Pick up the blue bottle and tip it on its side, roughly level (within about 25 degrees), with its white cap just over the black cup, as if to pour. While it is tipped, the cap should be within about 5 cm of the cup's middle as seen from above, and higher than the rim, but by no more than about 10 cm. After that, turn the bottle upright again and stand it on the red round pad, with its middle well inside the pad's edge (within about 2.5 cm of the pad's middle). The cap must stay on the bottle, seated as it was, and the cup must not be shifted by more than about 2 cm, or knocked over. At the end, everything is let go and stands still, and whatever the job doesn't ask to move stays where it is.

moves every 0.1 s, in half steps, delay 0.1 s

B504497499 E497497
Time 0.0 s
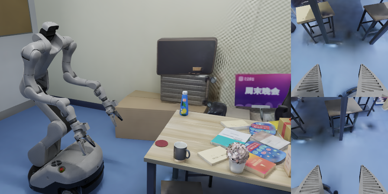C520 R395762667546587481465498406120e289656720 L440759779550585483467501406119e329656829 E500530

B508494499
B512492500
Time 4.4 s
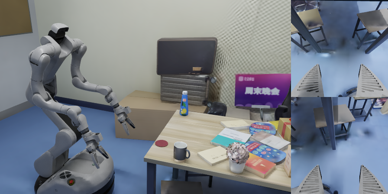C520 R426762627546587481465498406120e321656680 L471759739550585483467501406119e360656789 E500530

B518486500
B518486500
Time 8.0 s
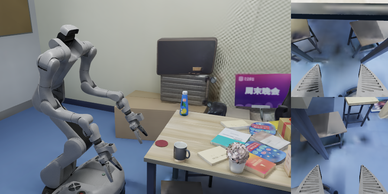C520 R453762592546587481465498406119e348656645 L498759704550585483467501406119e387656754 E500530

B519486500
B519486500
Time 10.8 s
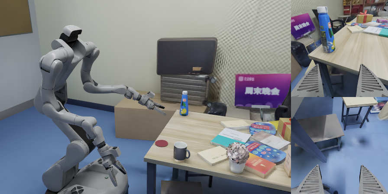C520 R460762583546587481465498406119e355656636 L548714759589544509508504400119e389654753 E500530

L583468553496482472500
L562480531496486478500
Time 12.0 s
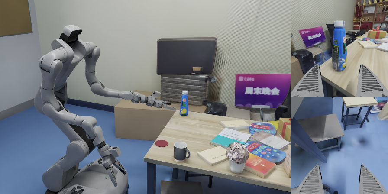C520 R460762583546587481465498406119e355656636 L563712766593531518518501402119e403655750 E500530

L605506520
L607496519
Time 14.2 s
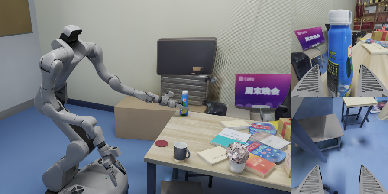C520 R460762583546587481465498406119e355656636 L589713771594531517518501402099e434645752 E500530

L500500500500500500460
L500500500500500500460
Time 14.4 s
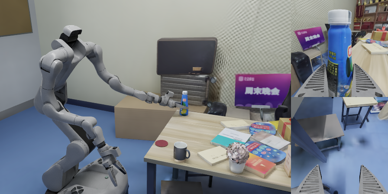C520 R460762583546587481465498406119e355656636 L589713771594531517518501402080e434645752 E500530

L500500500500500500460
L500500500500500500460
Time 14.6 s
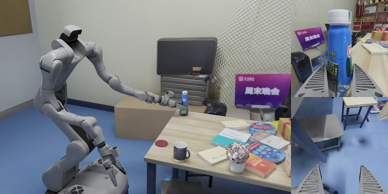C520 R460762583546587481465498406119e355656636 L589713771594531517518501402079e434645752 E500530

L500500500500500500460
hold
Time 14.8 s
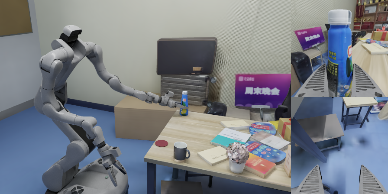C520 R460762583546587481465498406119e355656636 L589713771594531517518501402079e433646752 E500530

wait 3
L500482489
L498466477
L491460439
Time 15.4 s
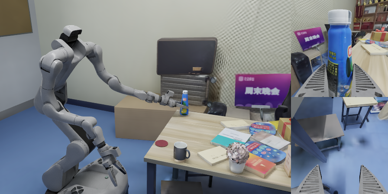C520 R460762583546587481465498406119e355656636 L590709769594530517518501402079e431647750 E500530

L487462403
L486470376
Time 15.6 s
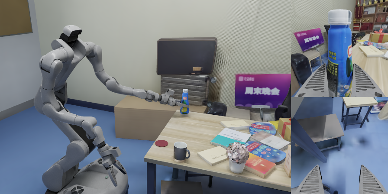C520 R460762583546587481465498406119e355656636 L589704759594530517518501402079e428650747 E500530

L483478368
L484484364500500500490
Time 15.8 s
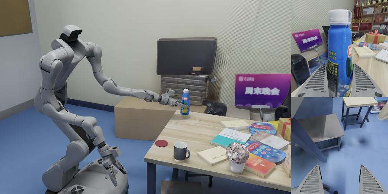C520 R460762583546587481465498406119e355656636 L588701745594530517518501402079e425652741 E500530

L485488363503502501490
L485492363509508501490
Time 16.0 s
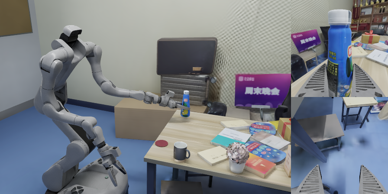C520 R460762583546587481465498406119e355656636 L585700727594530516516504401079e424653734 E500530

L490488364515512501490
L490490370523514500490
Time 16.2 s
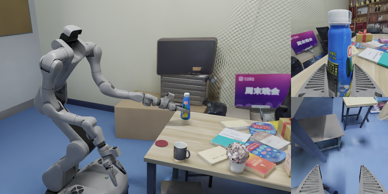C520 R460762583546587481465498406119e355656636 L585699716595530514512509401079e424653730 E500530

L491492372528518501490
L491496378532522501490
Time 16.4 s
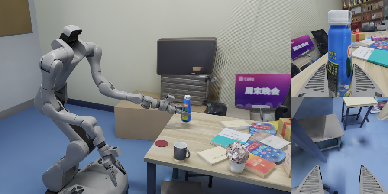C520 R460762583546587481465498406119e355656636 L583698702595528510505519402079e426652727 E500530

L492494382536524500490
L494496388539524501490
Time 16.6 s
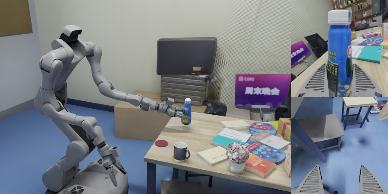C520 R460762583546587481465498406119e355656636 L582698688596527505495532405078e428651725 E500530

L495496391540524501490e542480487
L496494393540526501490e546476486
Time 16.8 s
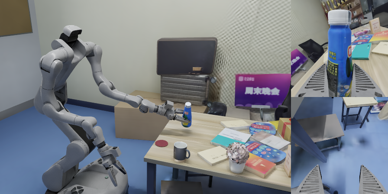C520 R460762583546587481465498406119e355656636 L580698674596528499486545412078e431650723 E500530

L501494400542526500490
L499494396542526500490
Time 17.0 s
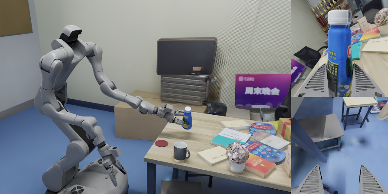C520 R460762583546587481465498406119e355656636 L579698663596528493477558422078e436647721 E500530

L499494396542526500490
L501492400542528500490
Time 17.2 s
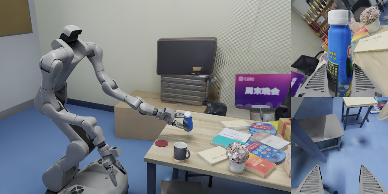C520 R460762583546587481465498406119e355656636 L578699648594531487468572439078e441643716 E500530

L501492400544530499490
L503492412544530499490
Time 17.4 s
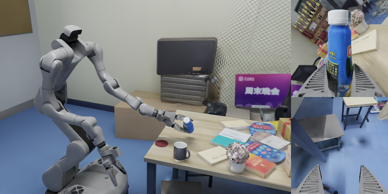C520 R460762583546587481465498406119e355656636 L577699640593533482463579451078e445640713 E500530

L505490418547530500490
L508488432549530500490
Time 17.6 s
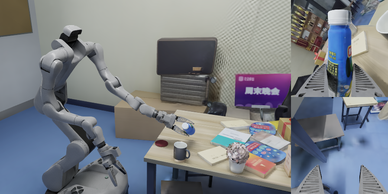C520 R460762583546587481465498406119e355656636 L575700630590537477457586471078e449635709 E500530

L510486444548530498490
L511486464542526498490
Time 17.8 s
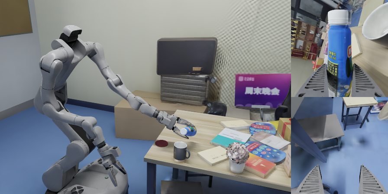C520 R460762583546587481465498406119e355656636 L575700623587541473455589492078e453630706 E500530

L514486480538524499490
L513488495529518498490
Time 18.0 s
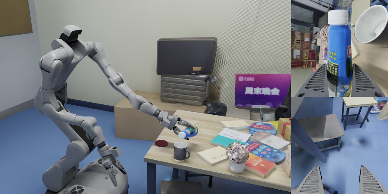C520 R460762583546587481465498406119e355656636 L575700620584546471455589509078e456626704 E500530

L513486502521514499490
L509490501510508499490
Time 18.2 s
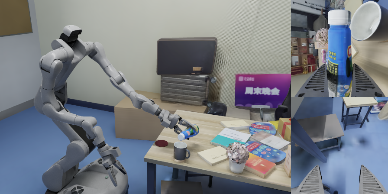C520 R460762583546587481465498406119e355656636 L575700620582548471455587519078e457625705 E500530

L511488500
L506492498
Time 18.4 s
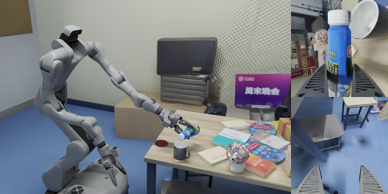C520 R460762583546587481465498406119e355656636 L576700620582548471456587520078e458624706 E500530

L506492498
L504492499
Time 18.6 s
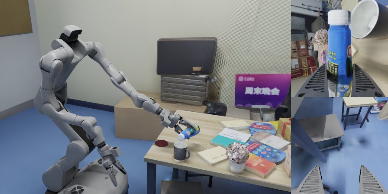C520 R460762583546587481465498406119e355656636 L576700621582548471456587520078e458624706 E500530

L504492499
L504496499
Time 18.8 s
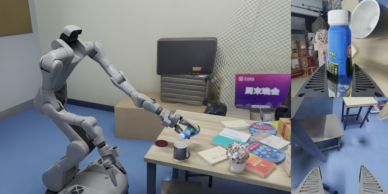C520 R460762583546587481465498406119e355656636 L576699620583548470456588520078e458624706 E500530

hold
hold
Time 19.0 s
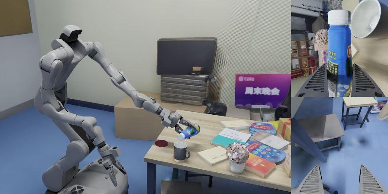C520 R460762583546587481465498406119e355656636 L576699620583548470457588520078e458624706 E500530

hold
hold
